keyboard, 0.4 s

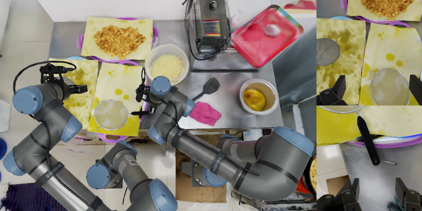R -25 1025 276, -12 99 -1, 24 3 97, 54. L -359 794 297, 0 89 47, 100 -1 2, 88. Camera 1217, 0 96 26, 100 0 0

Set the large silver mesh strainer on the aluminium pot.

R> a79 f52 s7 k4 q17 l3
